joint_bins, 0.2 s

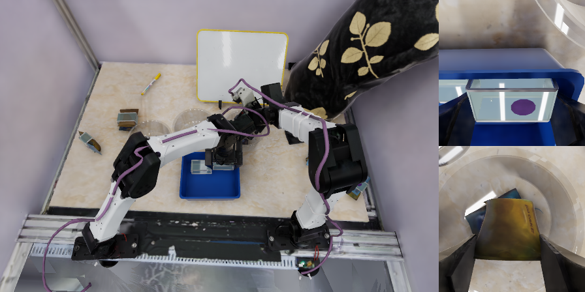R joints 11 99 63 -18 -25 -31, 390 -171 77, 43 52 -74, 77 -64 -1, 68. L joints -57 132 111 -61 -11 -53, 255 -77 42, 22 -1 -98, -5 -100 0, 74. Camera -123 -47 864, 49 -2 -87, -5 -100 0

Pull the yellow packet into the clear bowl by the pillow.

128 128 128 128 128 128 190 128 127 123 132 128 128 98
